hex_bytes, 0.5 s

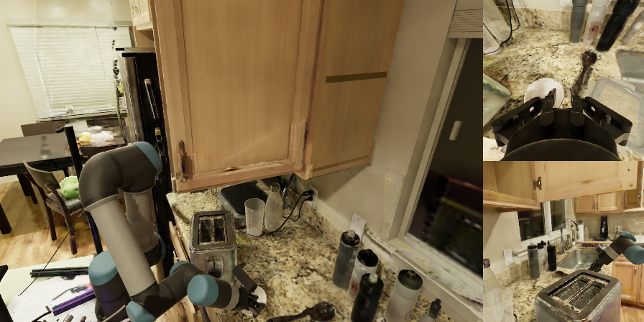R 54 823 632, 57 71 41, 58 0 -81, 30. Camera 919, 0 42 91, 100 0 0

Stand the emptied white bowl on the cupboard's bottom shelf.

7AA8058A8800800800A4F
